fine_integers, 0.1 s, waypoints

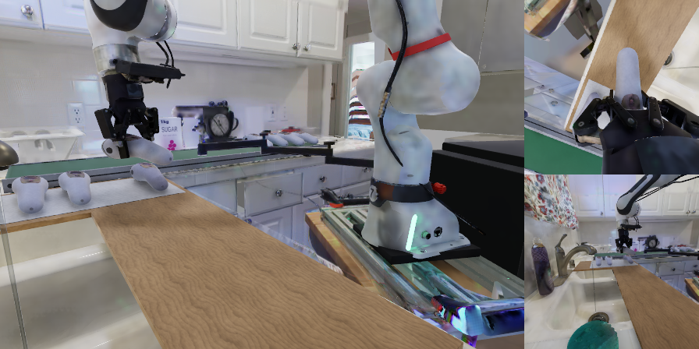R 560 -121 131, -13 8 -99, 62 78 -1, 61. Camera 400 591 237, -16 -96 -22, -99 17 0
55970,-12147,13115,-9857,-28267,-577,6108

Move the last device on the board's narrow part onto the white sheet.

60011,-17046,13299,-12158,-27195,-882,2167
